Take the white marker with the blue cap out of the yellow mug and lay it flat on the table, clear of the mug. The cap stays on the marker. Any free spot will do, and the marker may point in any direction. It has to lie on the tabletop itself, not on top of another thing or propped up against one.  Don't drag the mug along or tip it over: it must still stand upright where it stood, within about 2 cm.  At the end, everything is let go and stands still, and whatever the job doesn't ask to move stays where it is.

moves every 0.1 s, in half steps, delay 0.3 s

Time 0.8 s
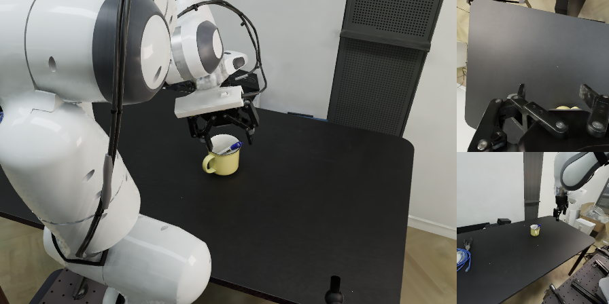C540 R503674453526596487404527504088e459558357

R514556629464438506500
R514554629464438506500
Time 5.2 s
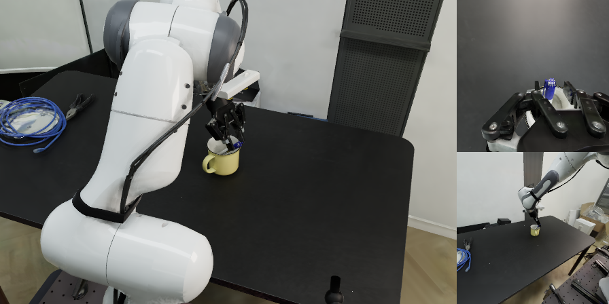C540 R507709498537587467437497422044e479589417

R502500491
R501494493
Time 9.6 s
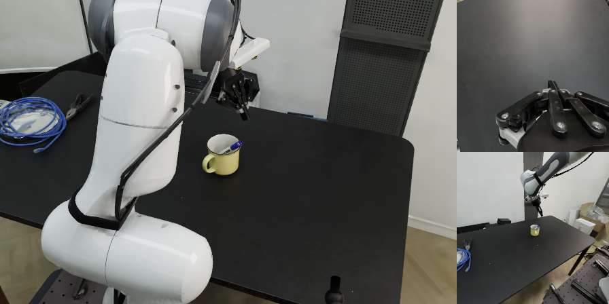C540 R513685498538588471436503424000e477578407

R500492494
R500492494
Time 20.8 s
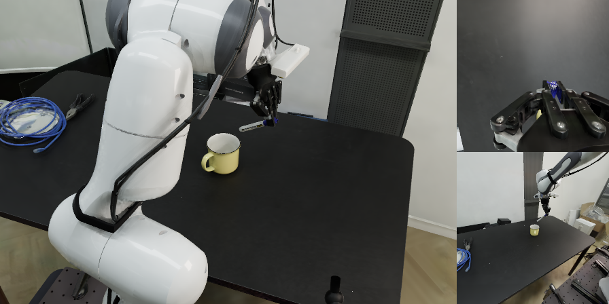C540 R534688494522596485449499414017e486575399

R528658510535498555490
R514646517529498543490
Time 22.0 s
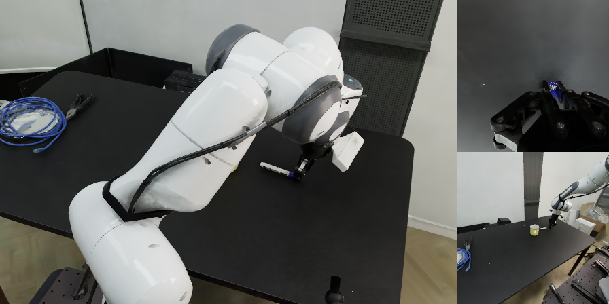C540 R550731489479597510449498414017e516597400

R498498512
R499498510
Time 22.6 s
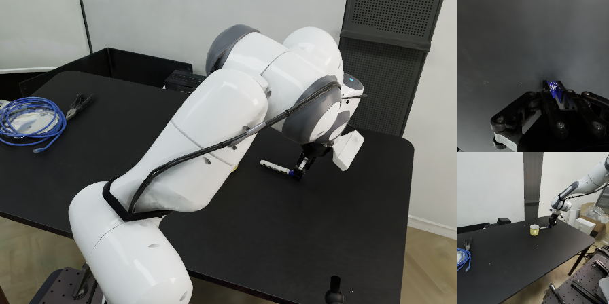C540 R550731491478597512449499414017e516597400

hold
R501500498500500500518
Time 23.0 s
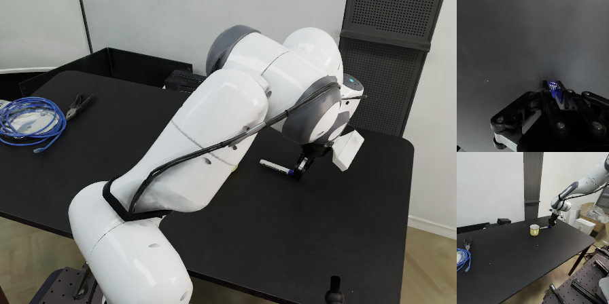C540 R550731491478597512450499414017e516597400

R501500498498500499509
hold
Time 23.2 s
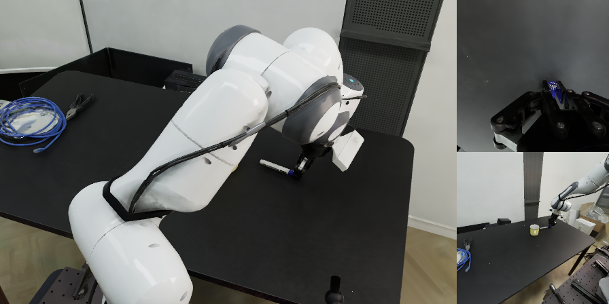C540 R550731491478597512450499414022e516597400

hold
hold
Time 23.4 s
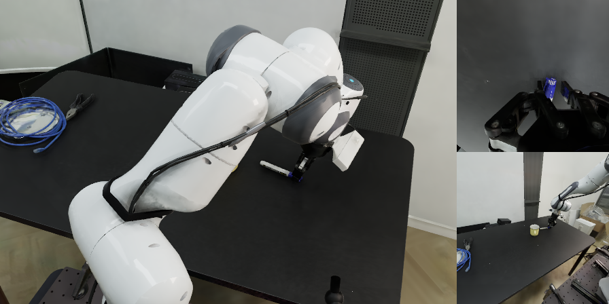C540 R550731491478597512450500414035e516597400

hold
hold
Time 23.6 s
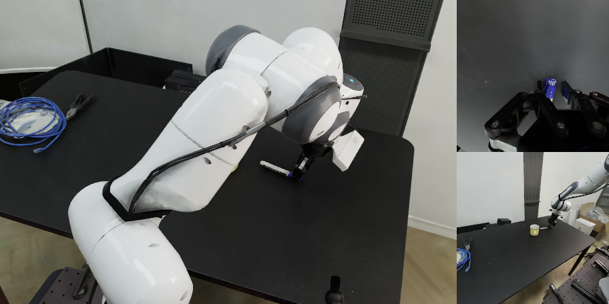C540 R550731491478597512450499414036e516597400

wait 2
R503480497500500500513
R503462497500500500513
R505426494500500500532
R503394490499500502522
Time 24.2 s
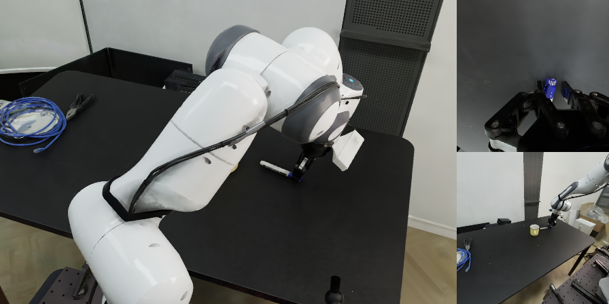C540 R550731491478597512450500414037e516597400

R502378486497500503539
R499372483497502503530
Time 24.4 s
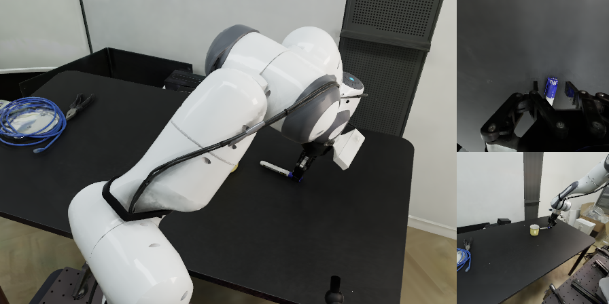C540 R551730492479597513450500414049e516597400

R493408484499502504520
R489446483499502504510
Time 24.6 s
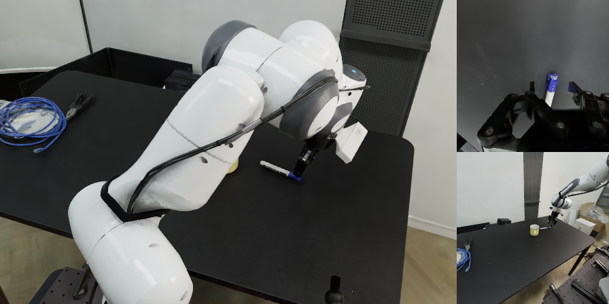C540 R552724492480597513450501413063e514594399

R483480483
R480498480498502506500
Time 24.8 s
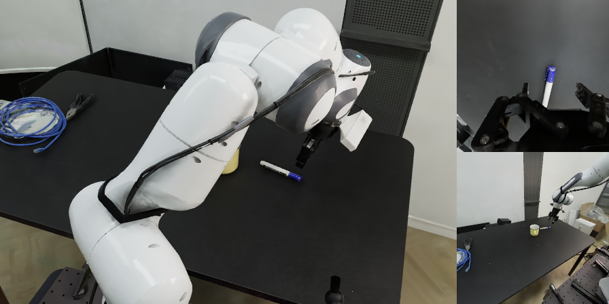C540 R553714492480597513450501413082e512590397

R481500482498502506500
R484498484
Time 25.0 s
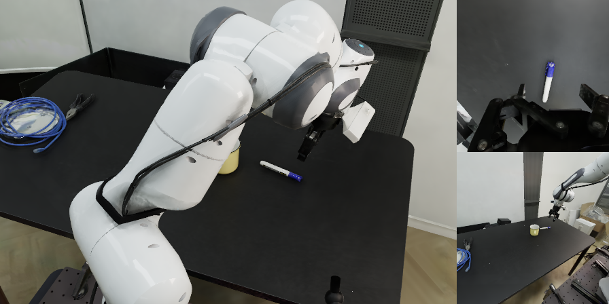C540 R554710492481597513450502413088e511588396

R488494487
R492492491
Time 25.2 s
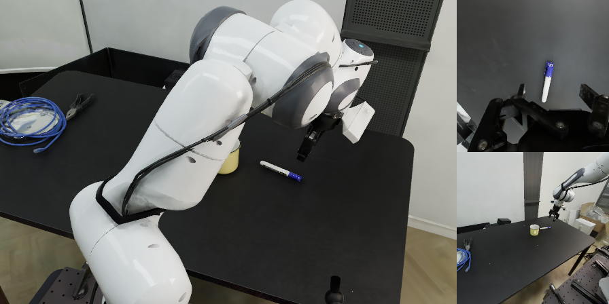C540 R553710492480597513450501413088e511587396

R495492493
R497492497
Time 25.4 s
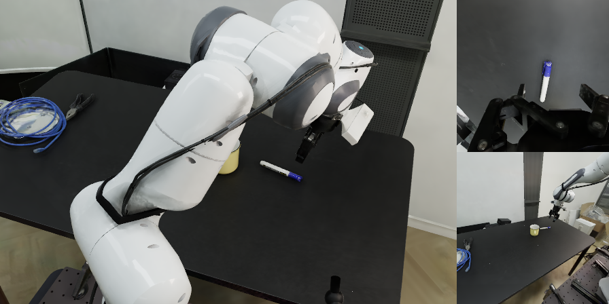C540 R552711491479597513450500413088e511587395

R498496499
hold
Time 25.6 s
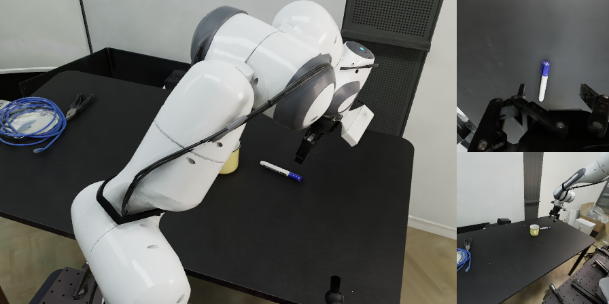C540 R552711490478597512449500414088e511587395

hold
hold
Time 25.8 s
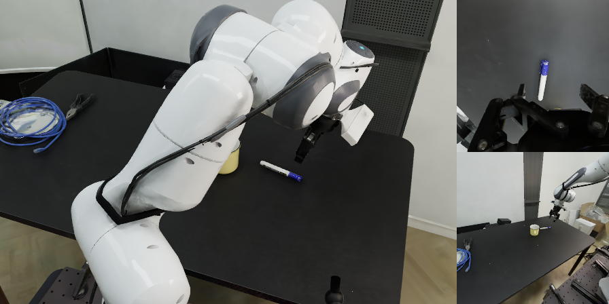C540 R551710490478597512449500414088e511586394

hold
hold
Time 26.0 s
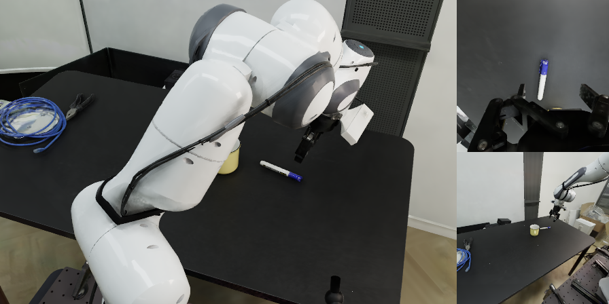C540 R551710490478597512449499414088e511586394

hold
hold
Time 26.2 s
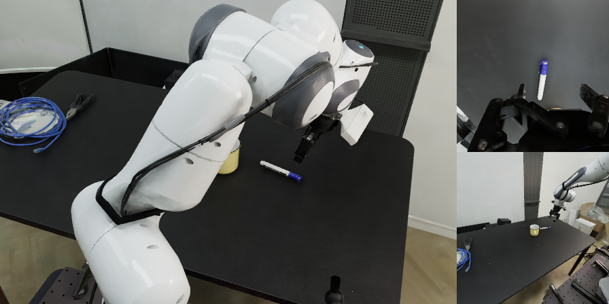C540 R551710490478597512449499414088e511586394

hold
hold
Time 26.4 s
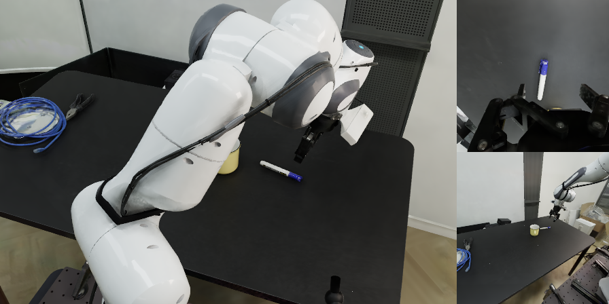C540 R551710490478597512449499414088e511586394

hold
hold
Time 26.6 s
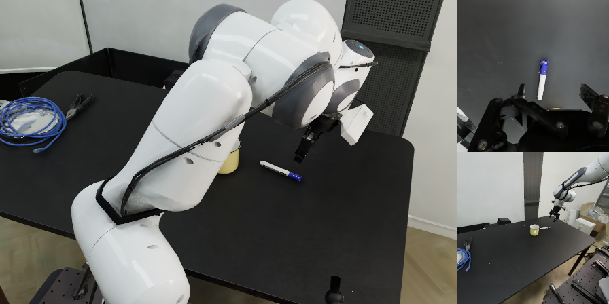C540 R551710490478597512449499414088e511586394

hold
hold
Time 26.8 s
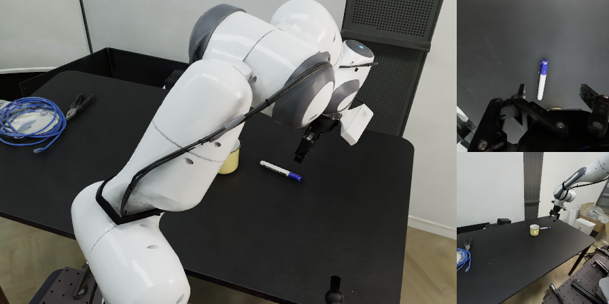C540 R551710490478597512449499414088e511586394

hold
hold
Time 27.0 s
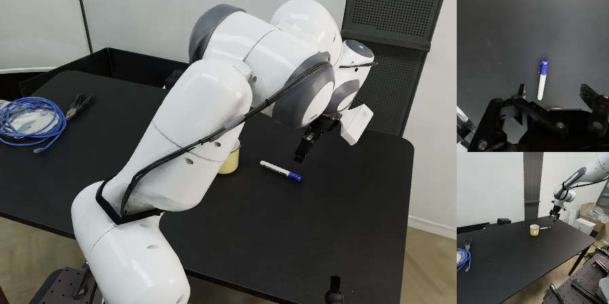C540 R551710490478597512449499414088e511586394

done
